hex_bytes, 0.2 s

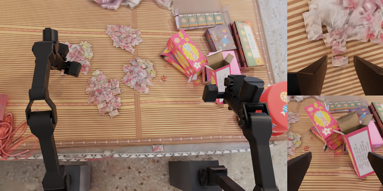R 388 757 280, -4 69 72, 100 1 4, 86. L -255 980 407, 4 99 12, 96 -1 -26, 40. Camera 1012, 11 95 28, 99 -12 0

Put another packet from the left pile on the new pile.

80080080080080080000080080080080080080088F
